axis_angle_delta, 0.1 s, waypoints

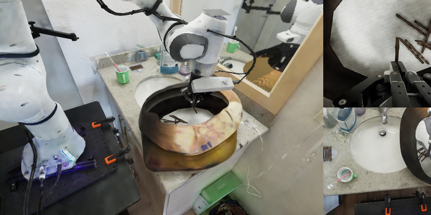R 525 -143 104, 1 2 -100, -93 37 0, 5. Camera 128 -498 565, 40 60 -69, 85 -52 3

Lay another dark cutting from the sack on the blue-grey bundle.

position: -3.0 0.4 3.3; rotation: -0.85 0.49 -0.20 1.6; gripper: 0.0
